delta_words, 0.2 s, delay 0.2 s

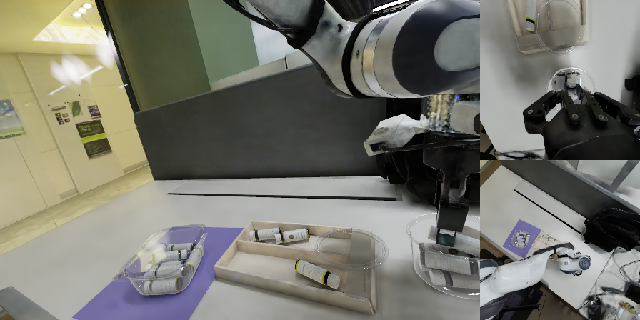R 268 266 323, -7 100 7, 64 -1 77, 22. Camera 341, -6 24 97, 97 22 0

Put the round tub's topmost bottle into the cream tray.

R left 61 up 75 away 16 tipnear 3 cw 3 tipright 2 close 22
